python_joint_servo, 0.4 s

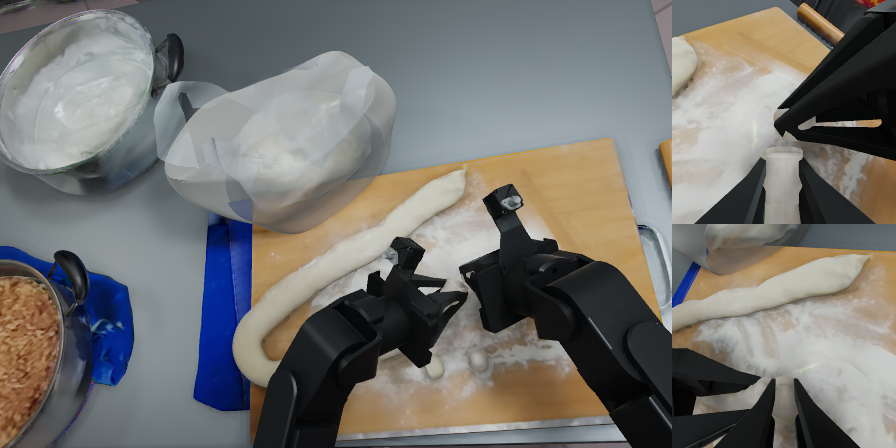R joints -49 5 52 -64 -63 -1 53, 559 88 78, 29 67 -69, 63 -68 -39, 13. L joints 22 -8 -5 83 33 -22 -59, 534 109 59, 59 -56 -57, -52 -81 26, 20. Camera 358 17 747, 31 33 -89, 23 -94 -27
right.servo_j([-0.856, 0.095, 0.914, -1.110, -1.093, -0.011, 0.919])
right.gripper.move(0.013)
left.servo_j([0.383, -0.136, -0.093, 1.444, 0.569, -0.387, -1.025])
left.gripper.move(0.020)

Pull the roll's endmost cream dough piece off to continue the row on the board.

right.servo_j([-0.862, 0.105, 0.897, -1.120, -1.099, -0.012, 0.916])
right.gripper.move(0.011)
left.servo_j([0.385, -0.134, -0.094, 1.446, 0.567, -0.389, -1.021])
left.gripper.move(0.019)
